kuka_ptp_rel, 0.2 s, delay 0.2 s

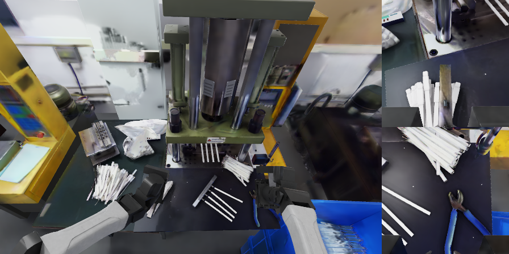R joints -11 61 51 -50 -6 -10, 222 -316 187, 49 0 -87, 0 -100 -1, 27. L joints -40 77 41 -8 -18 -14, 289 96 146, 73 -21 -65, -29 -96 -2, 13. Camera -47 -7 909, 69 -4 -72, -2 -100 3

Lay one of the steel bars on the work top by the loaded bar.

R: GRIP(27.1)
L: PTP_REL {A1 -2.56, A2 1.65, A3 0.78, A4 1.33, A5 0.15, A6 0.24}
L: GRIP(0.0)
